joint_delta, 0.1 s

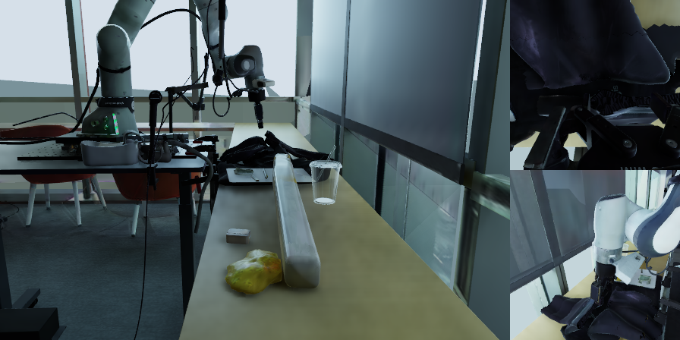R joints 16 31 9 -122 -21 158 41, 534 263 153, 12 1 -99, -2 100 1, 82. Camera 512 -1566 365, 0 98 -22, 100 0 0

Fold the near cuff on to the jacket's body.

R493447514407516510508501
